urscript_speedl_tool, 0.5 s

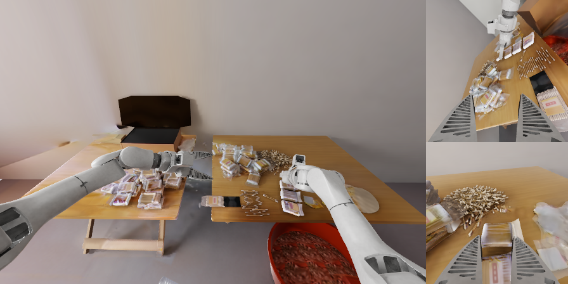R 395 606 691, 23 64 74, 96 0 -29, 64. L -15 474 611, 77 45 45, -1 71 -71, 95. Base. Camera 634, 0 50 87, 100 0 0

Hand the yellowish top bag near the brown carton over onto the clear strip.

speedl(in_tool([-0.003, 0.003, 0.007, 0.00, 0.01, 0.00]), a=5) # right
rq_move(153) # right
speedl(in_tool([0.000, 0.000, 0.000, 0.00, 0.00, 0.00]), a=5) # left
rq_move(50) # left
set_base([0.000, 0.000, 0.000])
